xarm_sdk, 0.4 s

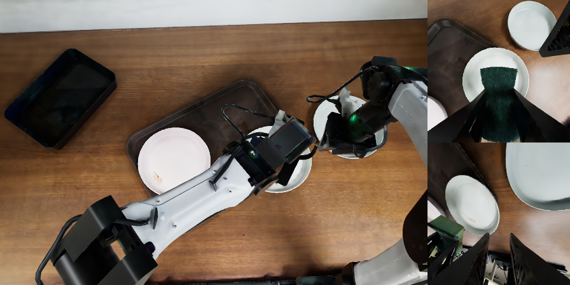R 306 -244 110, -9 26 -96, -18 -95 -24, 32. L 289 -120 115, 39 -33 -86, -51 -85 10, 40. Camera 69 26 789, 36 -1 -93, -4 -100 -1
right.set_servo_cartesian([306.2, -243.9, 110.1, -165.9, 7.6, -8.7])
right.set_gripper_position(295)
left.set_servo_cartesian([289.2, -119.7, 115.3, 173.4, -30.2, -27.7])
left.set_gripper_position(370)

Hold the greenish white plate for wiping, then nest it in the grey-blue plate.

right.set_servo_cartesian([305.4, -235.8, 107.3, -167.0, 6.0, -9.6])
right.set_gripper_position(296)
left.set_servo_cartesian([289.2, -119.6, 115.5, 173.4, -30.1, -27.7])
left.set_gripper_position(332)
